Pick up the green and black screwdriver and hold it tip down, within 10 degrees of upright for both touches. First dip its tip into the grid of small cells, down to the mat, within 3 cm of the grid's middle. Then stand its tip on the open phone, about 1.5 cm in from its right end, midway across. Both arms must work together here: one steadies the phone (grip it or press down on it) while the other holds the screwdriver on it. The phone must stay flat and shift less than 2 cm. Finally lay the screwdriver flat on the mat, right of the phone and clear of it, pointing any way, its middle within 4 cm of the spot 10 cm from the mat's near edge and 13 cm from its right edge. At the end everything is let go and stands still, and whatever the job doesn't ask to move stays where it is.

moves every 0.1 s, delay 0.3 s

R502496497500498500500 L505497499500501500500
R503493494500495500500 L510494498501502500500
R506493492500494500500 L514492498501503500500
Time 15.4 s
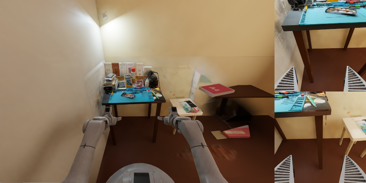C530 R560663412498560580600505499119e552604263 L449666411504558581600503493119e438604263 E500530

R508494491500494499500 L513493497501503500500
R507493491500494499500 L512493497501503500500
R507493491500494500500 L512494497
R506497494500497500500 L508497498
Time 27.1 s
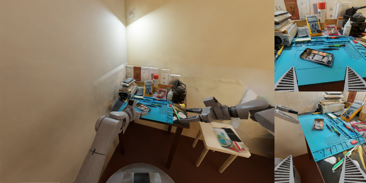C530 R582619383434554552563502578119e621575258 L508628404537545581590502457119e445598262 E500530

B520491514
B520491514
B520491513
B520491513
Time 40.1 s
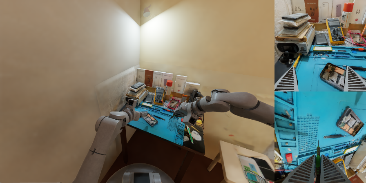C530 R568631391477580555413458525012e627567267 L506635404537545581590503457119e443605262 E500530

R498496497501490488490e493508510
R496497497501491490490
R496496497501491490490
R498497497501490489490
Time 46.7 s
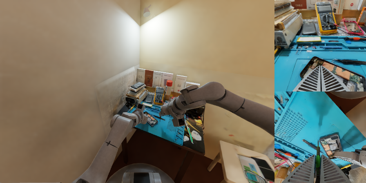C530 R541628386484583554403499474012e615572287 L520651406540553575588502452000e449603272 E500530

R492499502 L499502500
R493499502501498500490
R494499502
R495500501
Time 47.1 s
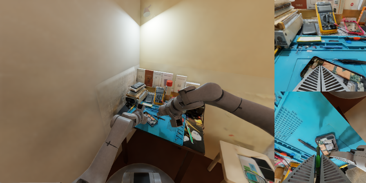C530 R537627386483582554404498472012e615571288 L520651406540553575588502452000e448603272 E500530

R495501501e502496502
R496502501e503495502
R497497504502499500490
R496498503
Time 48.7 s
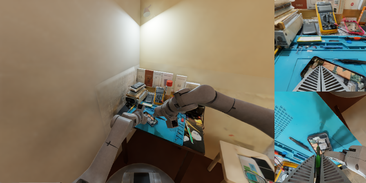C530 R531629387480581555405498469012e614571290 L520651406540553575588502452000e448603272 E500530

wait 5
R501502500
R502503500
R503504499
R502505498
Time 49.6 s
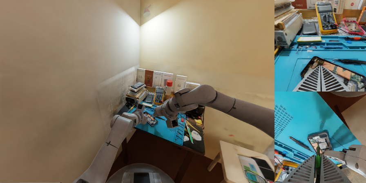C530 R531629387480581555405498469012e614571290 L520651406540553575588502452000e448603272 E500530

R501505498
R500505498
R500505498
R500505499
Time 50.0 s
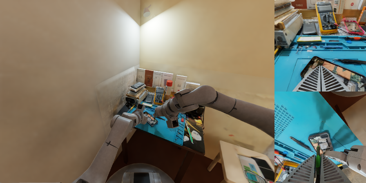C530 R532629387480581555405498469012e614571290 L520651406540553575588502452000e448603272 E500530

R500505499
R500505499
R500500500
hold
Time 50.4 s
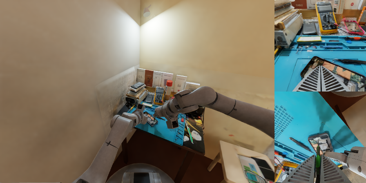C530 R532630387480581555405498468012e614571289 L520651406540553575588502452000e448603272 E500530

hold
hold
R500502499
hold
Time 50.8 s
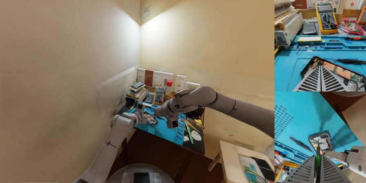C530 R532630388480581555405498469012e615571289 L520651406540553575588502452000e448603272 E500530

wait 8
R502492500500503503490 L499490500
R505483501500507505490 L498479500
R507486502500508505490 L495476502
R506495502499507505490 L492480503
R505499501499507505490 L489485503502501499500
R506499502499507505490 L490486502503501498500
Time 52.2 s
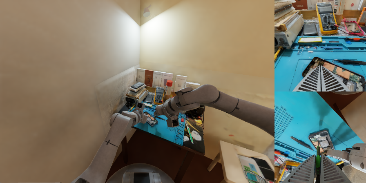C530 R533626388480580556403493475012e615570289 L518647406540553575588502452000e448603272 E500530

R505499501499507505490 L492487501
R505499501499506505490 L492490500502501498500
R504499500499506505490e507494495 L490491500
R504500500499506504490e507494495 L490491499502500498500
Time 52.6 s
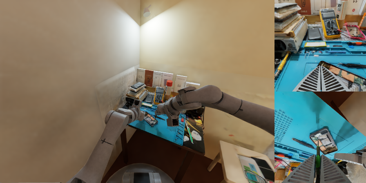C530 R535625388480580556402486484012e617570287 L513642407540551576588503452000e445603272 E500530

R505497502500506504490 L491490499502500498500
R505498502500506504490 L491491499502501498500
R504500501499505504490 L491491500502501498500
R507500501498509508490 L496494500
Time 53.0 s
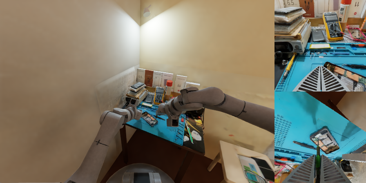C530 R537625388479580557402480492012e619569285 L508640407540549578588503453000e442603270 E500530

R511501502498514511490 L502496499
R513504500498516512490 L504496499
R511505498497516513490 L504496500
R511505497497516513490 L504496500
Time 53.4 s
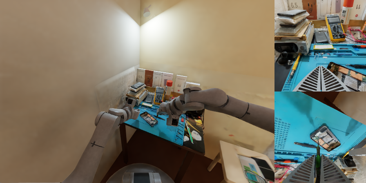C530 R539625389478579558404472502012e620569282 L505639408540548578588503453000e440603268 E500530

R512505498497516512490 L504496500
R512506497497516512490 L502497500
R511505497498516513490 L501497500
R511506496498516513490
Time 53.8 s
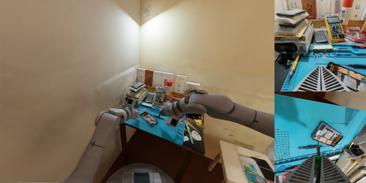C530 R544627389478577560415455526012e623570275 L505638407541547578588503452000e440603268 E500530

R511507496497515512490
R510506496497515512490
R510505496497515513490
R509507495497515513490
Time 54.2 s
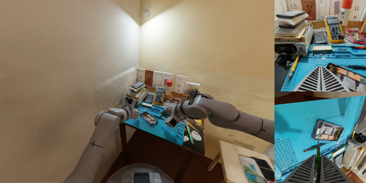C530 R548628388477575562429444543012e624571270 L506638407541547578588503452000e439603268 E500530

R510508495497516513490
R509507495498516513490
R507507495498515513490
R506508493497515513490e492516484
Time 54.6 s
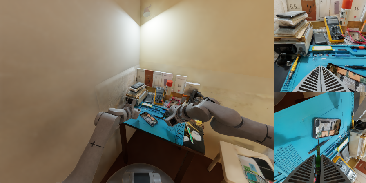C530 R552630387477574564451435558012e625572265 L506637407541547578588502452000e439603268 E500530

R506508493497515513490e490518483
R504512490496515514490
R504510492497515514490
R504508493498515514490
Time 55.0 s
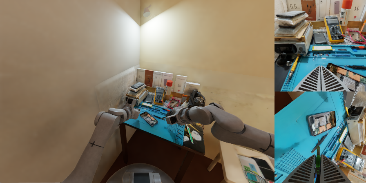C530 R555632385478571567480430568012e622577260 L506638407541547578588502452000e439603268 E500530

R504508493497515514490
R503509492497514514490
R502508493497514514490
R502509492497515514490
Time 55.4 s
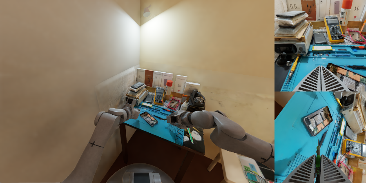C530 R557635383478569569505430572012e619583254 L506638407541547578588502452000e439603268 E500530

R502507494498515514490
R501507493498515515490
R500508493497515515490
R499508493497514515490
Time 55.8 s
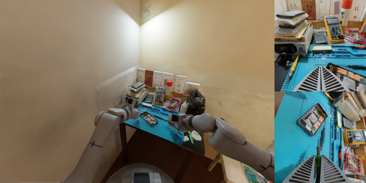C530 R558638381478567571532436570012e612590249 L506638407541547578588502452000e439603268 E500530

R500506494497514515490
R500507493497515514490
R499506494497515514490
R498505495498514515490
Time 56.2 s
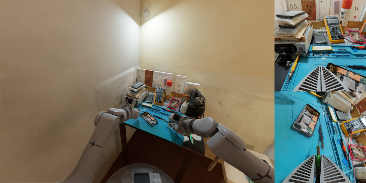C530 R558640379479565573560449562012e600598242 L506638407541547578588502452000e439603268 E500530

R499505496498514515490
R498506495497514515490
R498506495497514515490
R497505496498515515490e453506490
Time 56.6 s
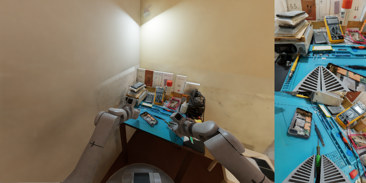C530 R558642377481563575579465550012e586603238 L506638407541547578588502452000e439603268 E500530

R497505496498514515490e451504491
R499504497498509510490
R499505497498508508490
R501505497498509509490
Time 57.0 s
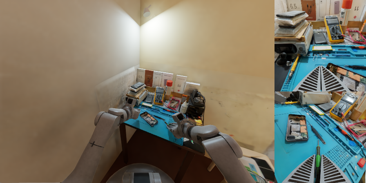C530 R556644376482561577593484534012e571606235 L506638407541547578588502452000e439603268 E500530

R500506497498509510490
R500507497499506506490
R501507498499504503490
R502507498499503502490
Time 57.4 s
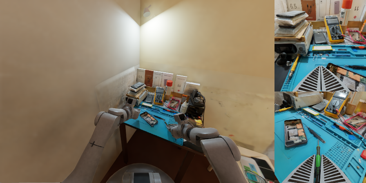C530 R555645376483560578597496524012e560606234 L506638407541547578588502452000e439603268 E500530

R502507499499502502490
R501506499499502502490
R501506499500502502490e486497498
R502505499e487497498
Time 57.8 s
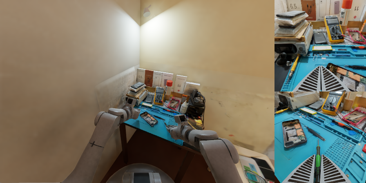C530 R555647376484561578598500521012e555605233 L506638407541547578588502452000e439603268 E500530

R502504498
R503502498
R503502498
R503502499
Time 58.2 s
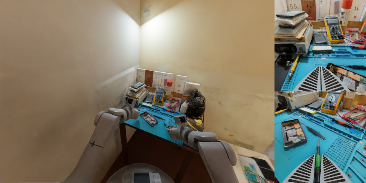C530 R554648376483560578598502519012e552605232 L506638407541547578588502452000e439603268 E500530

R503501500
R502500500
hold
hold
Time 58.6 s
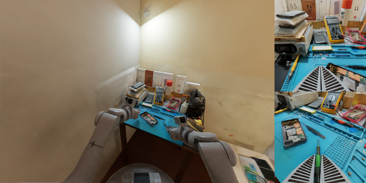C530 R555649375484560578598502519012e552605232 L506638407541547578588502452000e439603268 E500530

hold
R500500500499501501525
R500500500499501501525
R500499501500500500521
hold
